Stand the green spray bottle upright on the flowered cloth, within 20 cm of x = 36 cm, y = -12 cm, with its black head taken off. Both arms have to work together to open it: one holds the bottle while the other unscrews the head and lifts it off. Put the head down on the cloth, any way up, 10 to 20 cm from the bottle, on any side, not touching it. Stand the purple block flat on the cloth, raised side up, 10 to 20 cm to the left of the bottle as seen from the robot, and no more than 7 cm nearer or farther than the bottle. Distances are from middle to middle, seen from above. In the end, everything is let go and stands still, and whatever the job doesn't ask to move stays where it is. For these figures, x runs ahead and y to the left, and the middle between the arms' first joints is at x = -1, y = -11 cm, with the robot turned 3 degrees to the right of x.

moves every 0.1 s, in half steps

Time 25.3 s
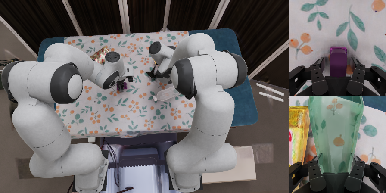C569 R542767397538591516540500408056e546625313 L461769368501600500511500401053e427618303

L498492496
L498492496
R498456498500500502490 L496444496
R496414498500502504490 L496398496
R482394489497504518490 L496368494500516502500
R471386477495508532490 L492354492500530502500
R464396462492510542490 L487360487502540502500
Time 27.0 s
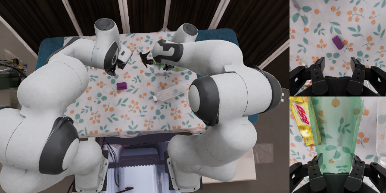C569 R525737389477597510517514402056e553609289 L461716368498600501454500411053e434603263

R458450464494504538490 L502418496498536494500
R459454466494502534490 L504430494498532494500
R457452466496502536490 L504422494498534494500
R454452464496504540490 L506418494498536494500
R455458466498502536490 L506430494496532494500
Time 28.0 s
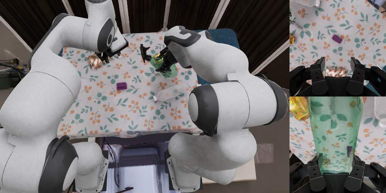C569 R513727381437577509498511401056e552606282 L460687368498600501420499440053e435602252

R439464467500508554490 L532432497496548494500
R440466465499508556490 L542436500496550494500
R440472465501510558490 L554452500496552494500
R439478469501512558490 L562466501496552494500
R439482473501512558490 L574488505496552494500
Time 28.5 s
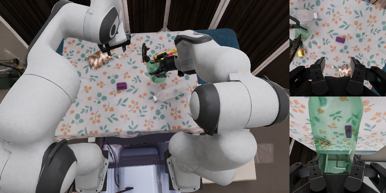C569 R504724375417555513488505401056e553606283 L468675368498600502406499466053e435602252

R439488477501512560490 L584504510494552496500
R445500483501510556490 L596520512494554496500
R452510492504510554490 L601530519492554498500
R466508502504508540490 L575528521494540498500
R477514511507506528490 L569528525494536498500
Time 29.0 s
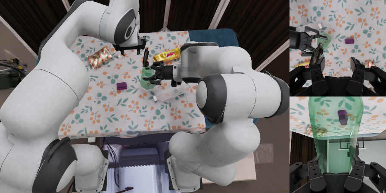C569 R497728368407533516482497402056e558609289 L483676366499600501400500494053e435602256

R485514519509504518490 L561526529496534498500
R487510523509504514490 L559524529498534498500
R487500527509504512490 L545520526498526498500
R487496529509504512490 L543520524498524498500
R487494529510504510490 L537518524498522498500
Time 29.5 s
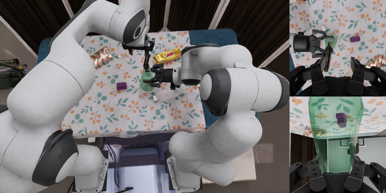C569 R497732368406530516482496402056e562612294 L492678367500600500400500509053e435603261

R487492527510504510490 L535518524498520498500
R487494527510504508490 L533518522498518498500
R487494525510504508490 L531518521498518498500
R487496525510504508490 L529518521498516500500
R487498525510504508490 L529516521500516500500
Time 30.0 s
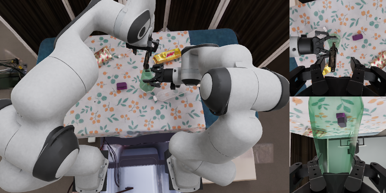C569 R497732368406530516482496402056e562612294 L495678367500600500401500517053e436603263

R487500525510504508490 L529516521500516498500
R487500525510504508490 L525516521498514498500
R487500525510504508490 L517516521498510498500
R487500525510504508490 L513514521498508498500
R487500525510504508490 L509514518498506498500
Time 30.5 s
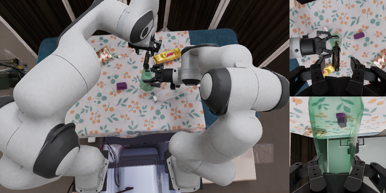C569 R497732368406530516482496402056e562612294 L498679368500600500402500521053e436603265

R487500525510504508490 L509514518498506498500
R487500525510504508490 L509512518
R487500525510504508490 L509512516
R487500525510504508490 L507510512
R487500525510504508490 L504506508
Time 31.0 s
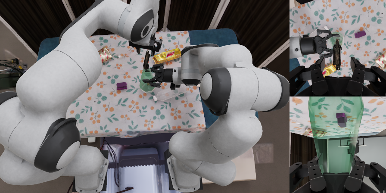C569 R497732368406530516482496402056e562612294 L499681370501600499403501524053e436604268

R487500525510504508490
R487500525510504508490 L498496498
R487500525510504508490 L496494496
R487500525510504508490 L496494496
R487500525510504508490 L494496496
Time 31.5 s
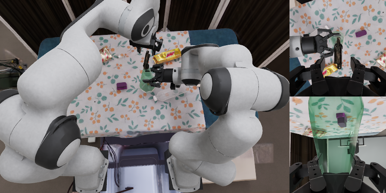C569 R497732368406530516482496402056e562612294 L500681371501600499403501524053e436604269

R487500525510504508490 L494498496
R487500525510504508490 L494498496
R487500525510504508490 L494498496
R487500525510504508490 L494498496
R487500525510504508490 L494498496
R487500525510504508490 L494498494
R487500525510504508490 L494500494
R487500525510504508490 L496500494
R487500525510504508490 L496502494
R487500525510504508490 L498504496
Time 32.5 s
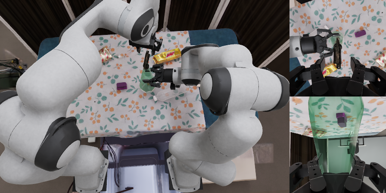C569 R497732368406530516482496402056e562612294 L499680370501600499403501524053e436604269

R487500525510504508490 L498504498
R487500525510504508490
R487500525510504508490
R487500525510504508490
R487500525510504508490
R487500525510504508490
R500502506510504508490 L508516492500496500505
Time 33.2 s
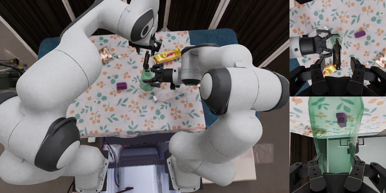C569 R497732368406530516482496402056e562612294 L499681370500600499403501524053e436604268

R513504487510504508490 L515534485500490500505
R513504487510504508490 L519552477500486500506
R510504490508504508490 L521564475502484500500
R504504494506504506490 L517566481502488498500
R496502496504504506490 L511560488502492498500
